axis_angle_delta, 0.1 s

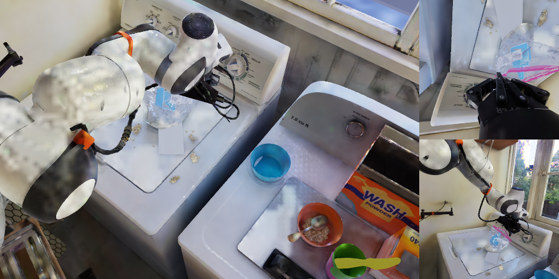R 698 260 140, 20 31 -93, -60 79 13, 0. Camera 293 -334 934, 33 43 -84, 80 -60 0

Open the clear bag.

position: -0.6 2.6 0.0; rotation: -0.06 -0.05 -1.00 0.6; gripper: 0.0
